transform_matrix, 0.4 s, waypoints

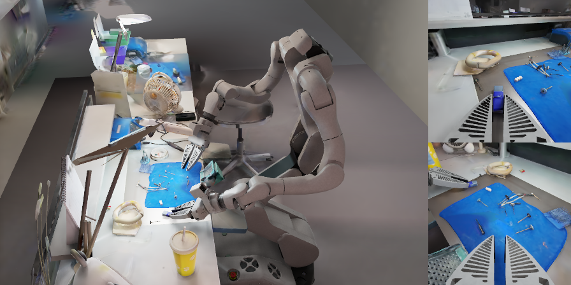R 485 11 46, 46 49 -74, 72 -69 -1, 20. L 550 286 21, 79 -34 -52, -40 -92 0, 21. Camera 516 1569 1246, -8 -82 -56, -99 10 0
right matrix: 0.518 0.722 0.459 0.485 0.531 -0.692 0.489 0.011 0.671 -0.010 -0.742 0.046; gripper: 0.020
left matrix: 0.473 -0.400 0.785 0.550 -0.210 -0.917 -0.341 0.286 0.856 -0.003 -0.517 0.021; gripper: 0.021

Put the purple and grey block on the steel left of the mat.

right matrix: 0.514 0.728 0.454 0.474 0.548 -0.686 0.479 0.031 0.660 0.003 -0.751 0.047; gripper: 0.022
left matrix: 0.473 -0.402 0.784 0.550 -0.211 -0.916 -0.342 0.286 0.856 -0.004 -0.518 0.021; gripper: 0.015
